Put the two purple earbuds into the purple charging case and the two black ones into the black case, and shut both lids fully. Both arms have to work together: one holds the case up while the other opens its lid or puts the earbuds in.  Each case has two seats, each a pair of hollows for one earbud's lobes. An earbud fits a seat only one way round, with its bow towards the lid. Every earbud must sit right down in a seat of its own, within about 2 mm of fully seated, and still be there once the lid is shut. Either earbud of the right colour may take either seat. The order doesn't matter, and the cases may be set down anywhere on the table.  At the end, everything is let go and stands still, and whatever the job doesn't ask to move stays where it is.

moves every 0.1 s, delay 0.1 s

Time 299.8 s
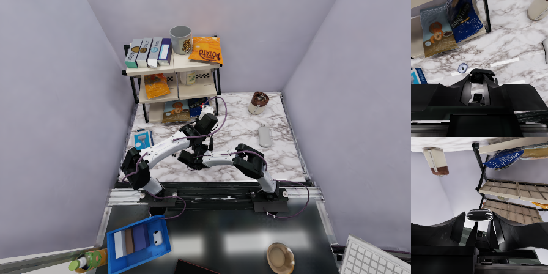C561 R500702369525520595403501525069 L498693374510560579598507482028

hold
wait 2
L500499501500500499495
L500500501500500499495
L500500501500500500492
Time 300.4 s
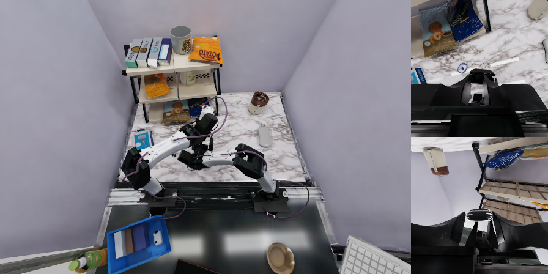C561 R500702369525520595403501525069 L499693374511560579598507482024

L501500499500500500492
L500500499500500500492
L500500500500500500492
L499500500500500500492
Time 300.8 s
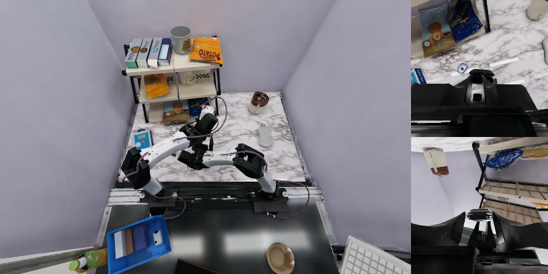C561 R500702369525520595403501525069 L499693374511560579598507482017

L499500500500500500495
L499499499500500500495
L499498497500500500506
L499497495
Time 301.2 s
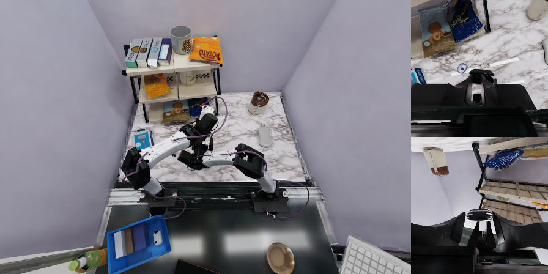C561 R500702369525520595403501525069 L499693373511560579598507481016

L498496493
L497494492
L496492489
L496490487
L495487486
L494483487
L494480488
L494481490
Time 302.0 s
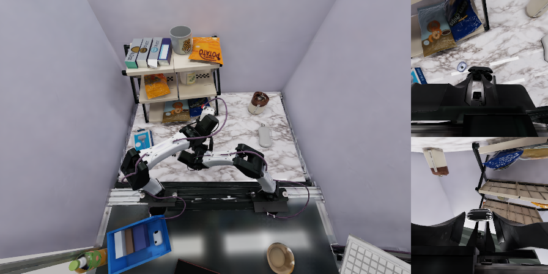C561 R500702369524520595403501525069 L499693371511561578598507480016

L495481491
R502500502 L496481492
R502500502 L496481492
R502500502 L496481492
R501500502 L496481492
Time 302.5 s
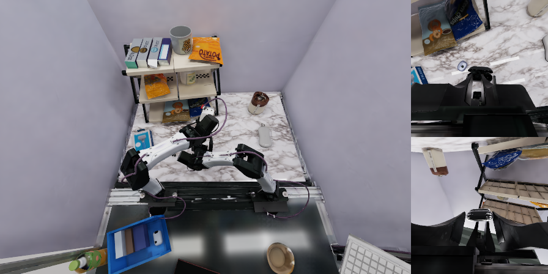C561 R499702368524520595403501524069 L498692371510561578598507481016

R501500502 L496483493
L496490496
L497498502
R498500498 L499504505
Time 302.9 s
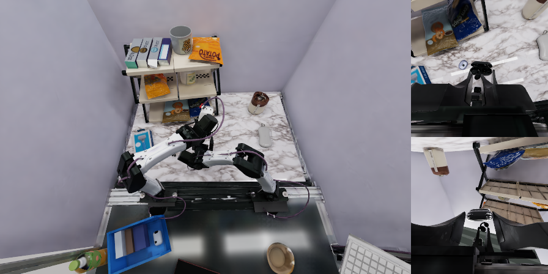C561 R500702369525519595403501526069 L498687368512560579598506480016

R498500498 L500504505
R498500498 L501504505
R498500498 L501504505
R498500499 L502504504
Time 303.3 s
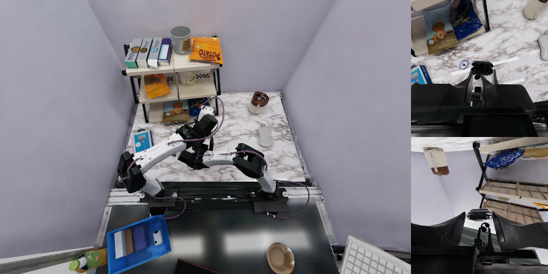C561 R500702369525519595403501526069 L497687368511560579598507481016

L503503503
L502501502
L501500501
L501500501
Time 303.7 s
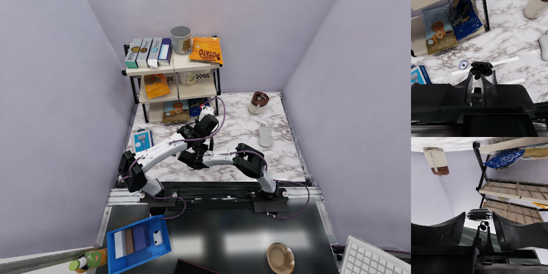C561 R500702369525519595403501526069 L498688368511560579598507481016

hold
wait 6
L487493501498498500500
L476485503498496499500
L462486504497493499500
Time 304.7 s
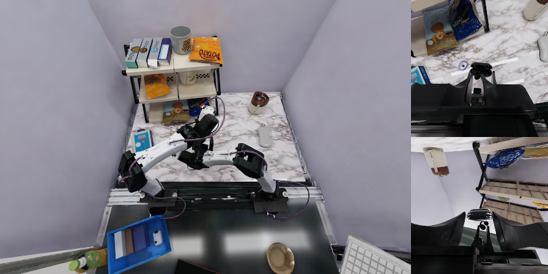C561 R500702369525519595403501526069 L496688370509560579598507483016

L455485503496493498500
L460485498497495496500
L462497494496496496500
L465512491495497497500
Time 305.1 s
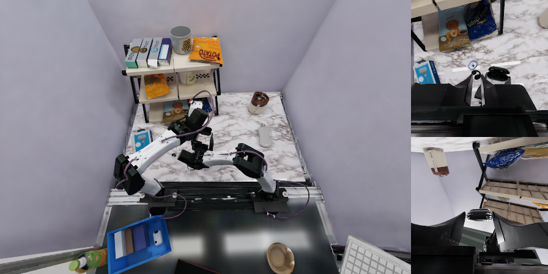C561 R500702369525519595403501525069 L483683373502560580600504495016

L463525490493497499500
L465531491493496499500
L469530493495496497500
L472529493497497496500
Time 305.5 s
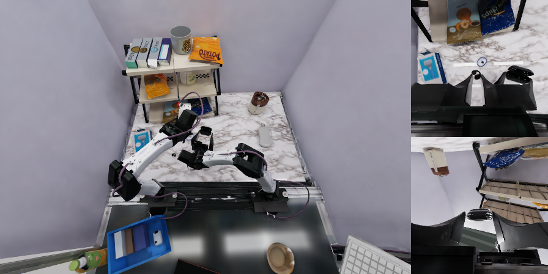C561 R500702369525520595403501525069 L469693371493566575600506504016

L482519494498499496500
L484519495499499496500
L484520497499499495500
L477529495498497495500
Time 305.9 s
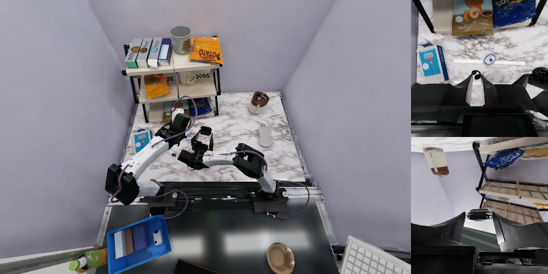C561 R500702369525520595403501525069 L461701370490568573599505509016

L482522495498498496500
L484521496499499496500
L486522496500499496500
L480529495500498496500
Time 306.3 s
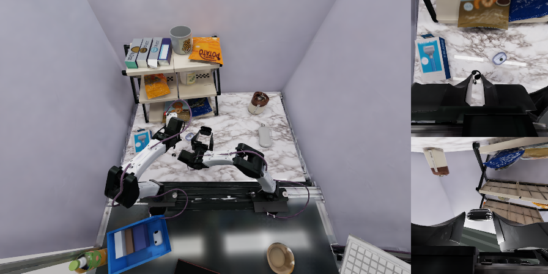C561 R500702369525520595403501525069 L453709369485570570599504516016

L483522495499498497500
L485522497500499496500
L486522499501499496500
L481529497500498496500
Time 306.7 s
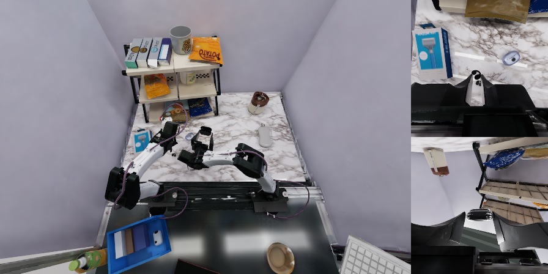C561 R500702369525520595403501525069 L446717367481572567597505522016

L486523496499499497500
L491520499500501497500
L494518501501502497500
L493522499500501497500
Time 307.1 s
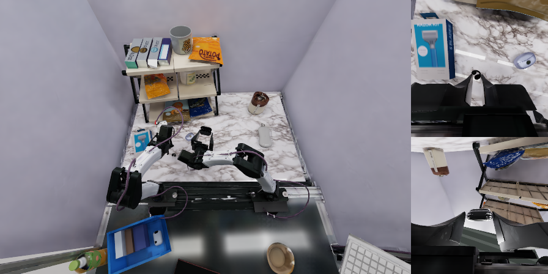C561 R500702369525520595403501525069 L439725366478572566596504528016

L492522497498501497500
L498514499499502497500
L503512501500504497500
L506512501500504497500
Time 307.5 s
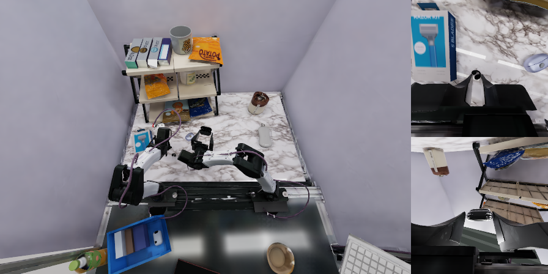C561 R500702369525520595403501525069 L436729366477573564595503531016

L506514500500504498500
L505511499499504498500
L505510499500504498500
L505509500500504498500
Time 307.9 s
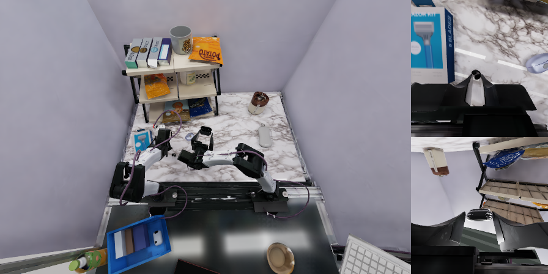C561 R500702369525520595403501525069 L436732366477573564595503530016

L505512499500504498500
L504513498499504498500
L505510498499503498500
L505506499499503498500
